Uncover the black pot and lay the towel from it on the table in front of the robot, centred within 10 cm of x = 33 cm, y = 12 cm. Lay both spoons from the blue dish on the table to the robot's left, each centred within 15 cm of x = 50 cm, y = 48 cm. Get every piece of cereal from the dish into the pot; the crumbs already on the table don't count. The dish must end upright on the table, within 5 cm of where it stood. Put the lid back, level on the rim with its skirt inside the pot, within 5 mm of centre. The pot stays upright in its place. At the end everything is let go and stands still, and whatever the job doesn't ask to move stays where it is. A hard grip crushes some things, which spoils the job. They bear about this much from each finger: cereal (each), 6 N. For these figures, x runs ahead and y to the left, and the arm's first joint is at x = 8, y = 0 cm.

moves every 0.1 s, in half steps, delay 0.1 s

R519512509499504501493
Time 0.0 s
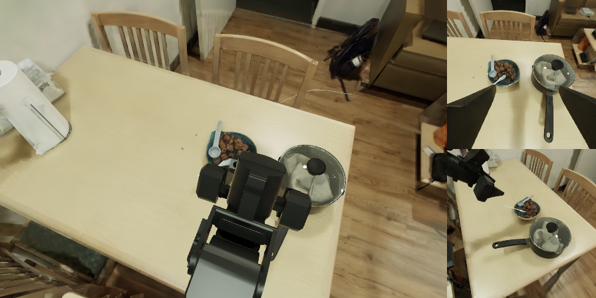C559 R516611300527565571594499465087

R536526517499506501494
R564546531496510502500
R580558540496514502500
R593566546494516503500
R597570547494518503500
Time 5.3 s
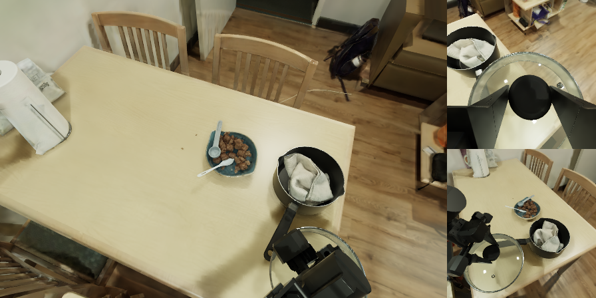C559 R550637256561573531546499411050

R482592430500512500490
R488612454500508500490
R495614479
R500604492
R501572501
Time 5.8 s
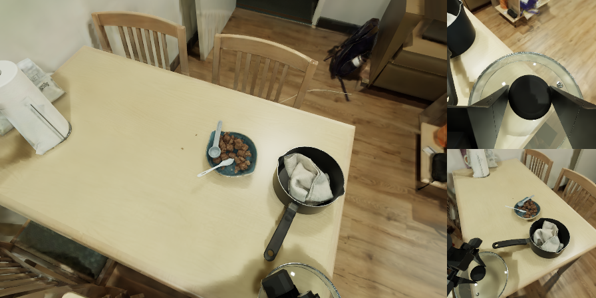C559 R546662242562574526539499408050

R501548501
R501530501
R501526501
R501510501
hold
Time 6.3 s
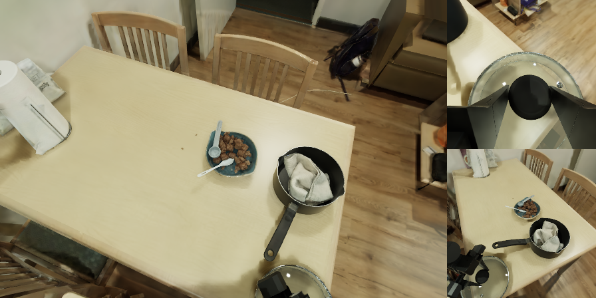C559 R545673242563574526539499408050

R504496501501500499525
R504496501501500499525
R501496501501500499520
hold
hold
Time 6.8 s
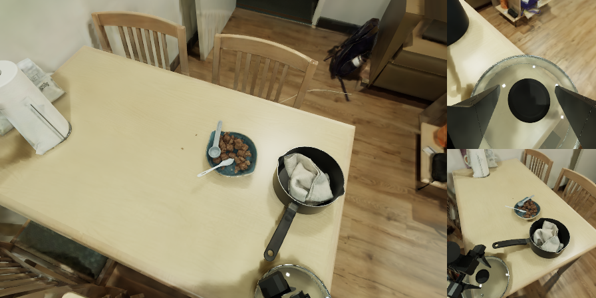C559 R546672242564572527539500408076

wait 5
R497474500
R493448502
R495426523499496501510
R498422541497494503510
R505442578496490504506
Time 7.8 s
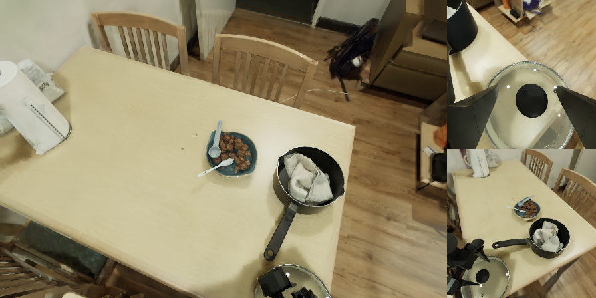C559 R545660247562574528542499409088

R515468605495486506500
R522486628495484509500
R525492636495484509500
R524496640495482509500
R524496640492482509500
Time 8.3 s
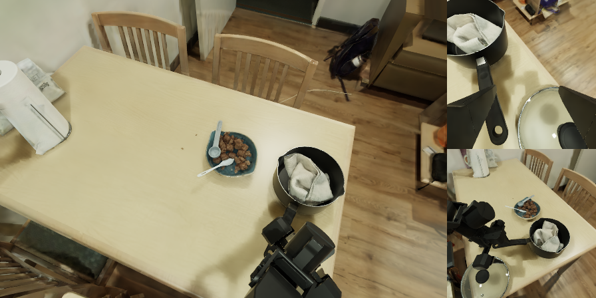C559 R550656278552579532554499416086

R524496640492482509500
R523498639493482510500
R524498632495484509500
R521498626495484509500
R515498597496488507500
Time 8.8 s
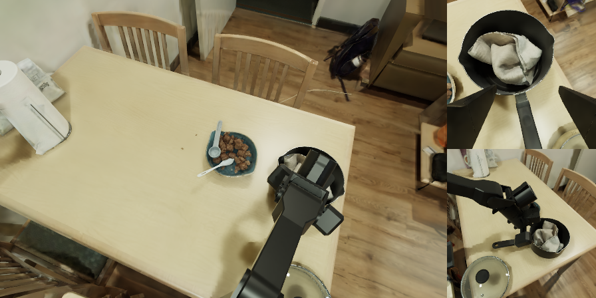C559 R556656311541585534566498425086

R511498569497490506500
R506500532
R502500510
hold
hold
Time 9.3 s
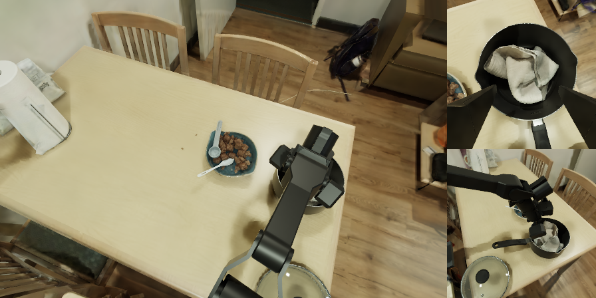C559 R557657320536587534569499428086

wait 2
R505522510492502506500
R509542519485502513500
R511554518485502516500
R509556514488502513500
R508552510492502509500
R503548506495500506500
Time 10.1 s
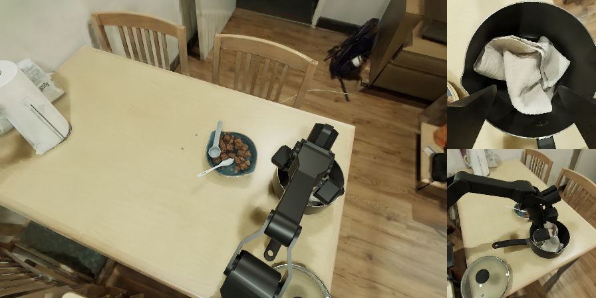C559 R559669323527593524569498427086

R501544501
R503540503499500501500
R501524501
R500510500
R497506500499500501460
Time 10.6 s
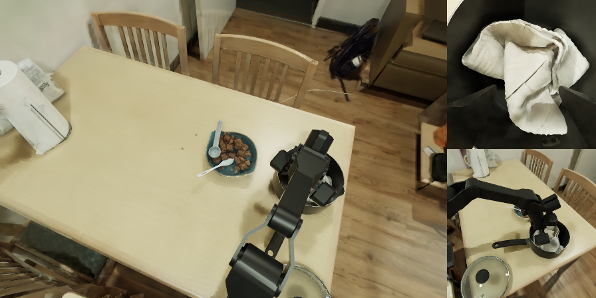C559 R560676324526594523569499427086

R494504503499500501460
R493502505500500500460
R495500506500500500460
R494506503499500501460
R496504502499502501461
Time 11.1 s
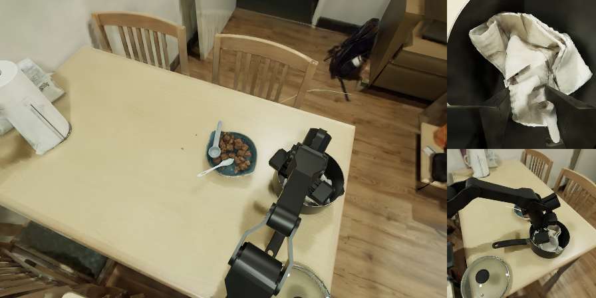C559 R559675325526594523569499427040

R497504500500500500461
R497504500500500500461
R499504499
R499504499
R499504499
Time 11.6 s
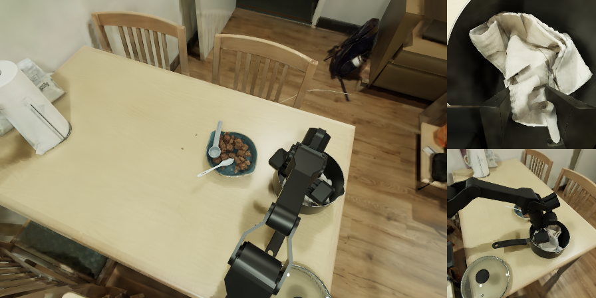C559 R559676325527594523568499427040

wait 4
R501476499503500497490
R503452497505500494490
R507414495511500488490
R510384495515500484490
R512368492517500481490
R511362494517500481490
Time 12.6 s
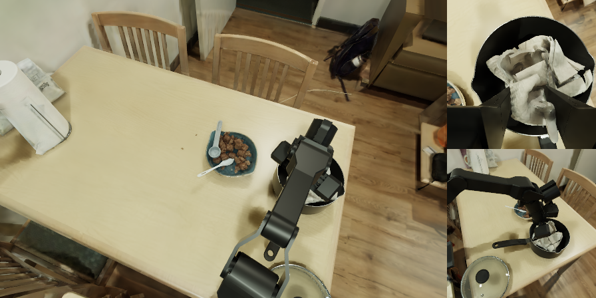C559 R560656325534589531568499427039

R498380487515498484490
R482402481512494487490
R449440470505488494490
R426462463500484497490
R400486455496480502490
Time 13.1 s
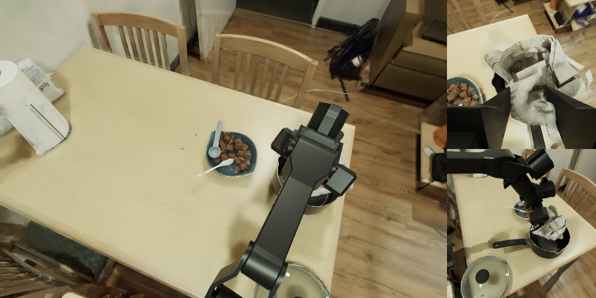C559 R554636320540583539572498431038

R386500451494476503490
R378508447493474505490
R378506447493476505490
R378506447492476503490
R380506445492476503490
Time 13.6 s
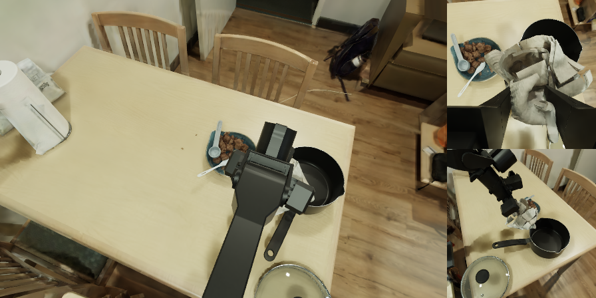C559 R525636308528587541585497448038

R381506447493476505490
R380506448493474505490
R380512448493476505490
R381516447493476505490
R393530452493478505490
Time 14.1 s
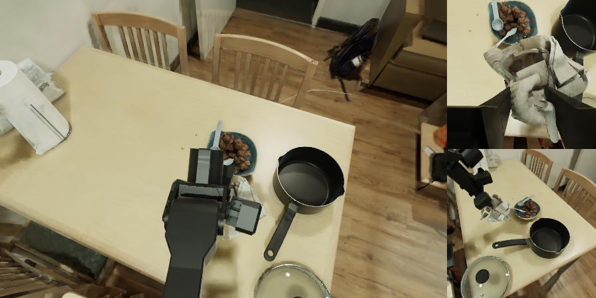C559 R491639293515591539595498470038

R404544457494480503490
R441558473497488503490
R470566486
R489574482
R490578469
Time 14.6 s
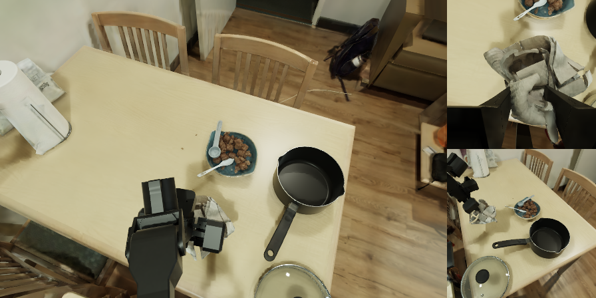C559 R477652286509593537598498480038

R494570465
R494558468
R494548473
R495540476
R498520487503500500540
